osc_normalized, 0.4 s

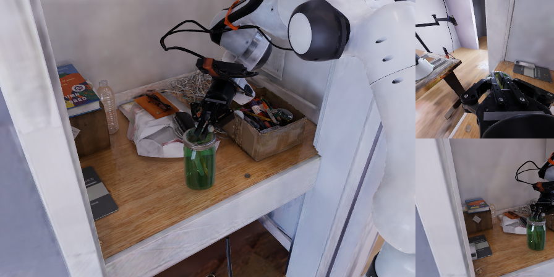R 551 52 186, -45 82 -36, 89 45 -7, 17. Camera -81 509 756, 64 -48 -60, -60 -80 0

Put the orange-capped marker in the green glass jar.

[0.032, -0.283, 0.148, -0.202, -0.228, 0.123, 0.61]
